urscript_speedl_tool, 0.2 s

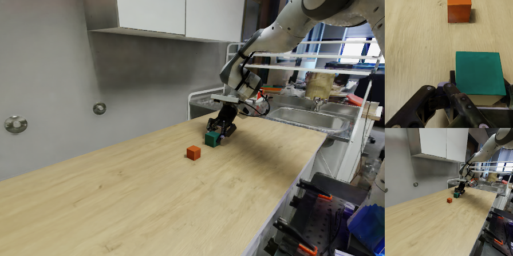R 97 348 764, -50 67 -55, -73 3 69, 51. Camera 374, 1 36 93, 100 -2 0

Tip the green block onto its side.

speedl(in_tool([-0.002, 0.001, 0.001, 0.01, -0.03, -0.02]), a=5)
rq_move(0)
